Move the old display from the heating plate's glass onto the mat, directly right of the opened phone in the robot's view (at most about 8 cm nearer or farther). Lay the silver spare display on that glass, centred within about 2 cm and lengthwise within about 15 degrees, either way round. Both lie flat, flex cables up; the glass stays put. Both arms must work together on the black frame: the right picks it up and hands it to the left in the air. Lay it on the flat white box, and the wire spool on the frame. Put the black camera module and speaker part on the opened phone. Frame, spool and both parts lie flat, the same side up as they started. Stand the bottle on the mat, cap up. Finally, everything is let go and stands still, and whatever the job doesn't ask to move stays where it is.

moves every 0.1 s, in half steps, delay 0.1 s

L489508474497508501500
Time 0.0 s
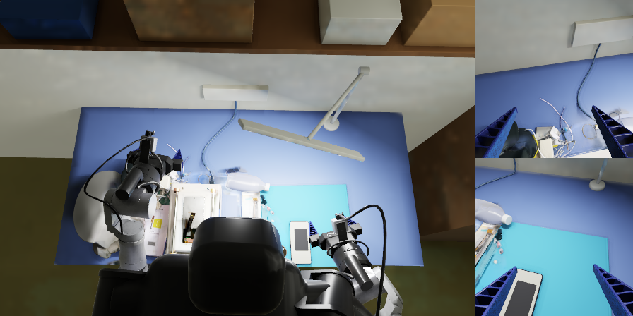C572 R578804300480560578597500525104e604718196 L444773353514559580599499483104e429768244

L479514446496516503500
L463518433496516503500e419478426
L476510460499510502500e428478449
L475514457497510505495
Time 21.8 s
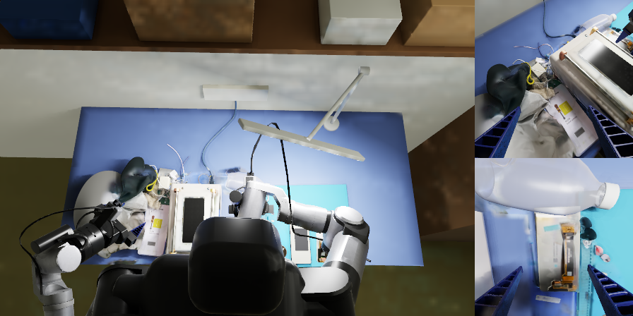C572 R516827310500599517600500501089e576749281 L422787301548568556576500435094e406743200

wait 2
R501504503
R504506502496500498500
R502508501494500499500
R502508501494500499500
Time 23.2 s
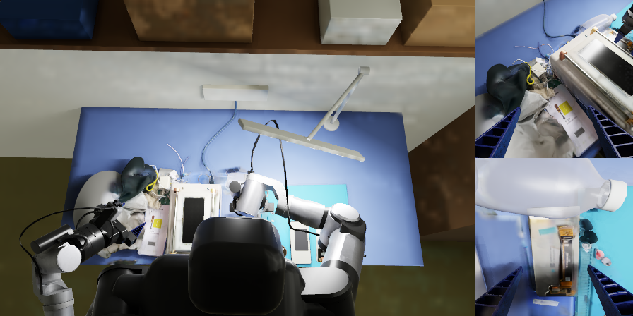C572 R517830311501600509600499500089e573748283 L422787301548568556576500435094e406743200

R503510499496500498500
R501512498
R501508498
R499508497
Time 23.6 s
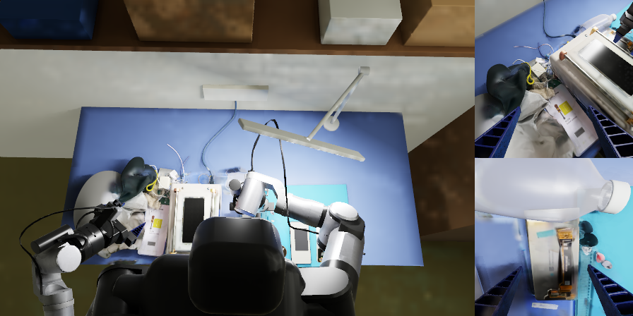C572 R518832312502600508600498499089e573748284 L422787301548568556576500435094e406743200

R499510497
R500512496
R500512496
R499508497
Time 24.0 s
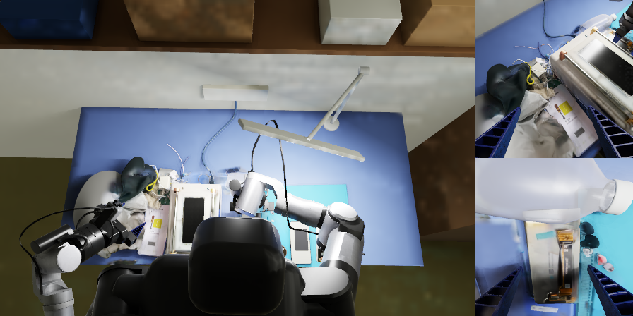C572 R518834312502600508600498499089e572748284 L422787301548568556576500435094e406743200

R499508497
R500508496
R500508496
R502506496
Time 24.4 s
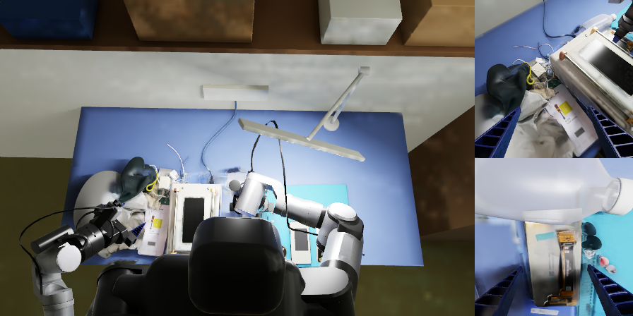C572 R518834312502600508600498499089e572749283 L422787301548568556576500435094e406743200

R499506497
R499508497
R499508497
R500508496
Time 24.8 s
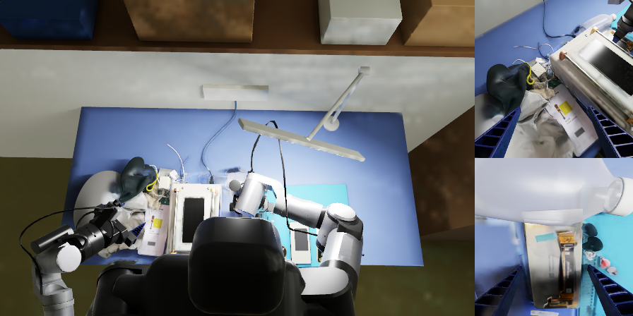C572 R518835312502600508600498499089e572749283 L422787301548568556576500435094e406743200

R500506496
R500508496
R500500500
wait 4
R500498500
R500498500500500500460
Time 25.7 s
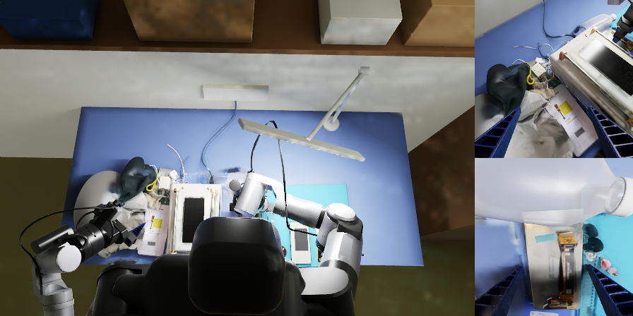C572 R518835312502600507600498500090e572749283 L422787301548568556576500435094e406743200

R500500500500500500460
R500500500500500500460
R500500500500500500460
R500500500500500500460
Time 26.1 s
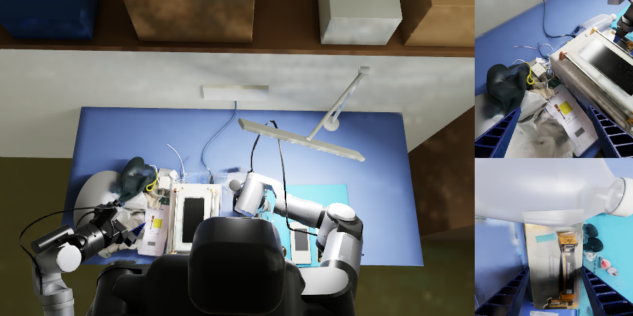C572 R518835312502600507600498500069e572749283 L422787301548568556576500435094e406743200

R500500500500500500460
R499480488
R500460478
R496436469
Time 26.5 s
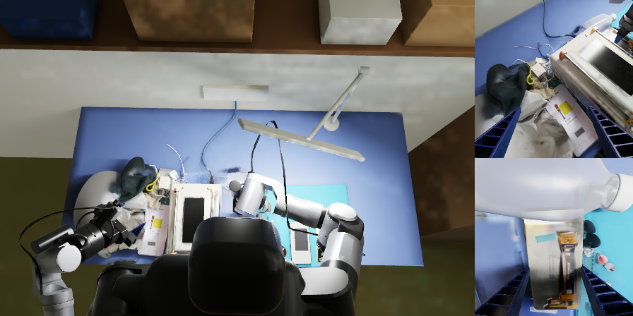C572 R518830309503600507600497499069e574748284 L422787301548568556576500435094e406743200

R496422464
R491410466
R487404468
R469404477e488452548
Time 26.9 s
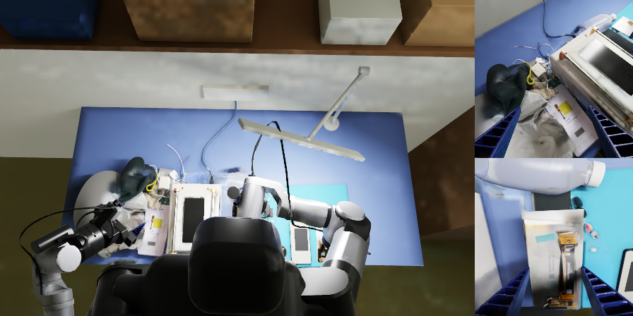C572 R517814302503600507600497499069e575744287 L422787301548568556576500435094e406743200

R458408485e473442560
R455410492
R452412488
R468446497e468466531
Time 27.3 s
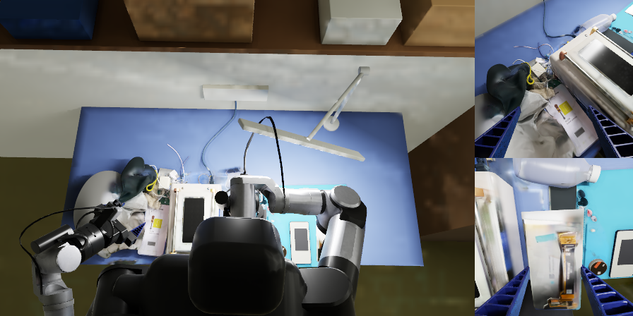C572 R507795299502600507600498499069e570736295 L422787301548568556576500435094e406743200

R488482501e493476517
hold
hold
hold
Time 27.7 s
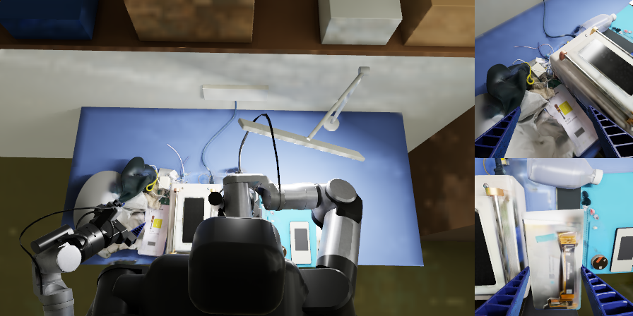C572 R507794299502600508600498500069e565732298 L422787301548568556576500435094e406743200

hold
R485502499e491496504
R446508494497498505490e464484517
R405516488495496509490e433468528
R380522487496496507490e406452532
R374528490499498506490e391440527
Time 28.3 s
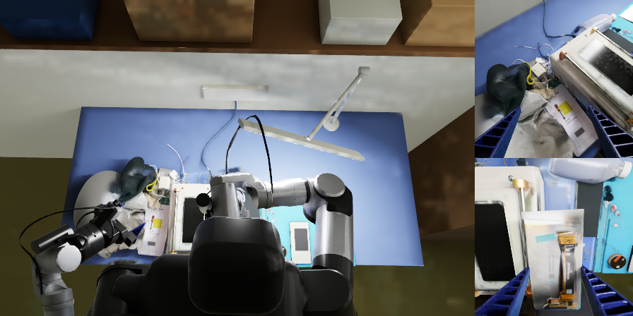C572 R489796296497600504600503502069e555727301 L422787301548568556576500435094e406743200

R384530502503502504490e390436517
R404530515508506502490e401438504
R424524524511506501490e420450497
R458516521509502500490e451468495
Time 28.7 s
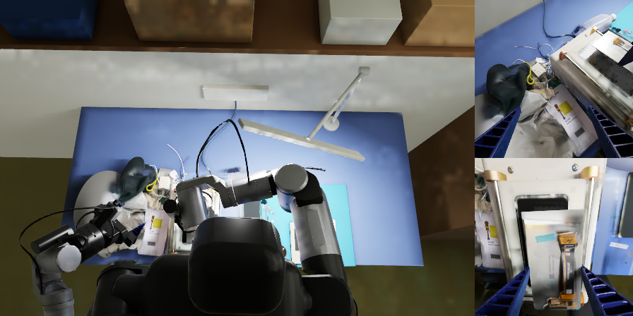C572 R468802297493600507600507499069e537717304 L422787301548568556576500435094e406743200

R485506512e481486497
R499502506
hold
hold
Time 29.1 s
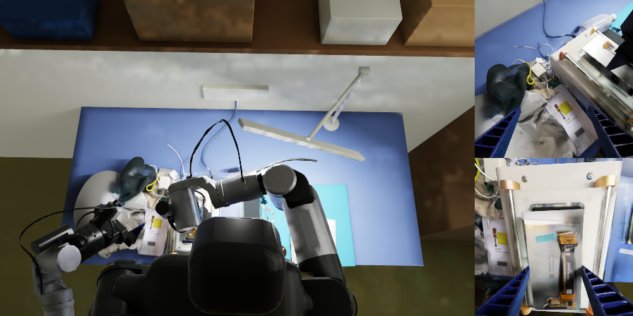C572 R466803299494599510600507499069e532714303 L422787301548568556576500435094e406743200

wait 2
R498504499
R500508500
R500510500
R500508500
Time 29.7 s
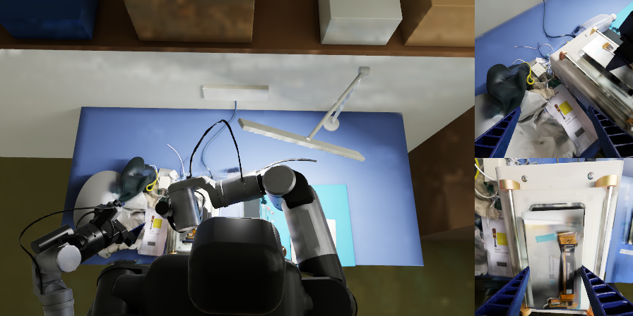C572 R466804299494599510600506499069e532714303 L422787301548568556576500435094e406743200

R501508498
R500510500
R500512500
R500508500
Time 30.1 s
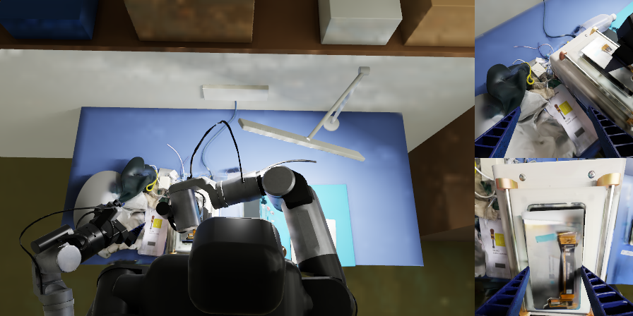C572 R466805298494599510600507499069e532715303 L422787301548568556576500435094e406743200

R500508500
R500506500
R500508500
R500508500
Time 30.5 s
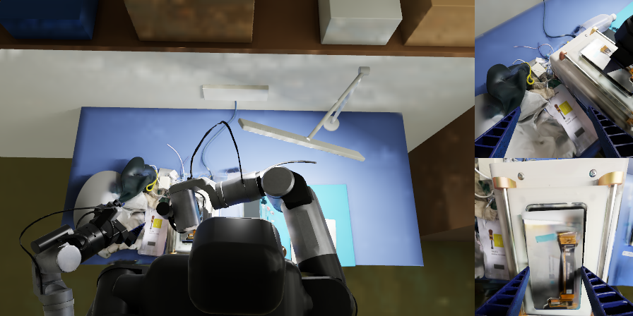C572 R466806299494599510600507499069e531715303 L422787301548568556576500435094e406743200

R500508500e497494501
R500508500e497494501
R500500500
hold
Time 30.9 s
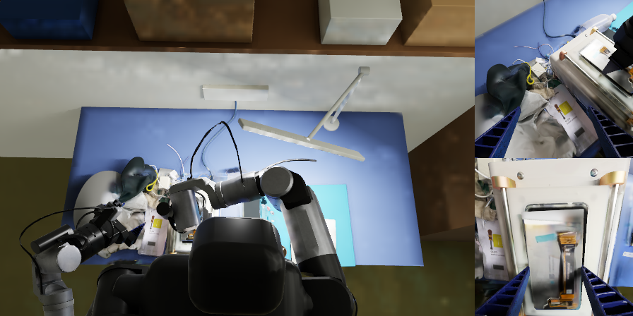C572 R466807299494599510600506499069e531715303 L422787301548568556576500435094e406743200

R500498500
hold
R500500500500500500514
R500500500500500500512
R500500500500500500510
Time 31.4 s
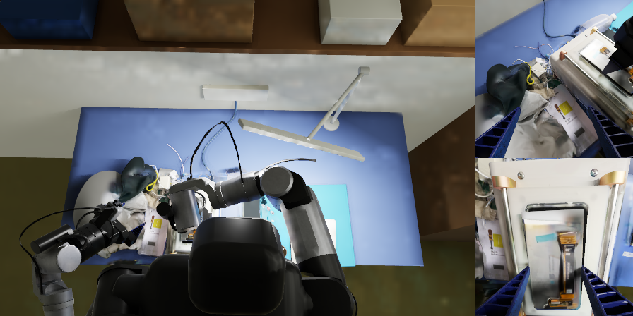C572 R466807298494599510600506500079e531715303 L422787301548568556576500435094e406743200

hold
hold
hold
R521462502499500506500
R540422505501500512500
